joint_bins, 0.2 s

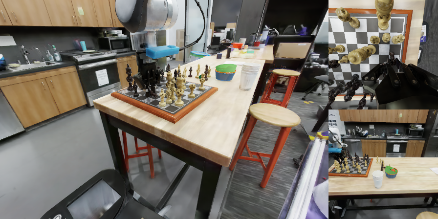R joints 27 21 -19 -108 8 124 -4, 596 101 49, -9 -1 -100, -15 99 0, 26. Camera 156 423 273, 65 -58 -49, -68 -74 -2

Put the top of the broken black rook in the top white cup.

128 122 127 136 125 114 130 0
